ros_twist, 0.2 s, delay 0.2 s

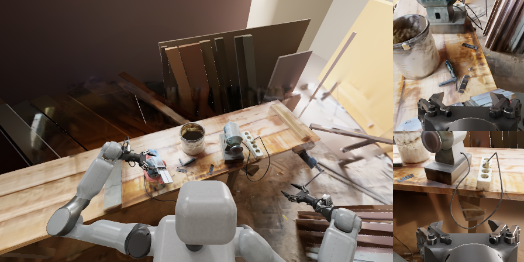R 298 -563 141, 70 41 -58, 50 -87 0, 89. L 440 261 217, 18 -68 -71, -98 -18 -7, 89. Camera -85 -23 1144, 65 2 -76, 0 -100 -2

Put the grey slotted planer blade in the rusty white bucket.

right_twist: {linear: {x: 0.000, y: 0.000, z: 0.000}, angular: {x: 0.00, y: 0.00, z: 0.00}}
right_gripper: {position: 0.089}
left_twist: {linear: {x: 0.045, y: -0.267, z: -0.087}, angular: {x: 0.28, y: 0.02, z: -0.37}}
left_gripper: {position: 0.089}
